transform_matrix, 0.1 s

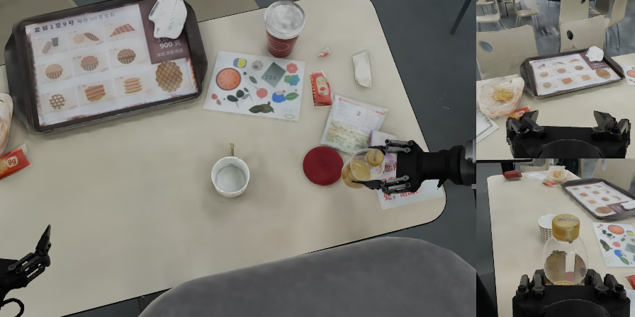R 292 -291 133, 28 76 -59, 94 -33 2, 55. L 298 320 219, 79 -24 -57, -29 -96 1, 89. Camera 109 -15 1088, 25 -5 -97, -21 -98 0
right matrix: 0.175 0.943 0.282 0.292 0.560 -0.331 0.760 -0.291 0.810 0.025 -0.586 0.133; gripper: 0.055
left matrix: 0.545 -0.286 0.788 0.298 -0.152 -0.958 -0.242 0.320 0.825 0.012 -0.566 0.219; gripper: 0.089

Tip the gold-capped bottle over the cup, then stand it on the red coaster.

right matrix: 0.172 0.943 0.285 0.293 0.560 -0.332 0.759 -0.292 0.810 0.029 -0.586 0.135; gripper: 0.015
